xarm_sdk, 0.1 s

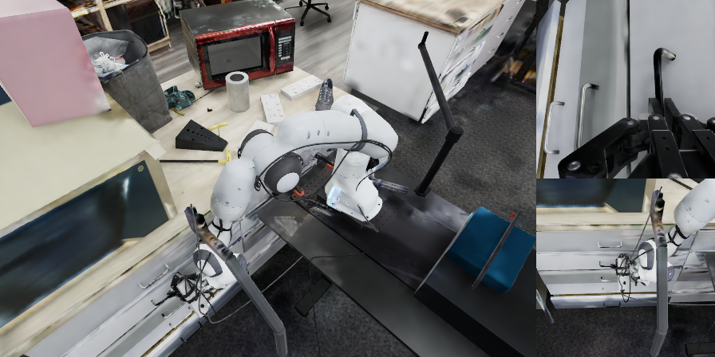R 693 -239 -261, 62 -53 -59, -1 -75 66, 9. Camera 760 334 921, -47 -46 -76, -70 71 0
arm.set_servo_cartesian([692.9, -238.8, -260.6, 131.4, -27.6, 27.2])
arm.set_gripper_position(89)

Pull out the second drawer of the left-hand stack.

arm.set_servo_cartesian([691.7, -206.1, -261.6, 131.7, -28.1, 27.2])
arm.set_gripper_position(0)
